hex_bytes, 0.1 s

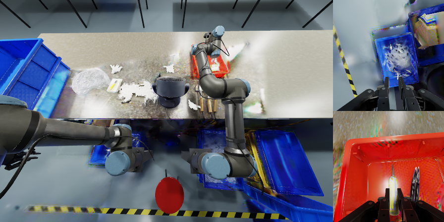R 370 687 932, -1 87 49, 100 1 1, 18. L -845 652 -43, 1 100 0, 24 0 97, 22. Camera 758, -1 93 37, 100 1 0

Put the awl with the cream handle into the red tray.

7E280283D800800800FFF800800800800800800BFC
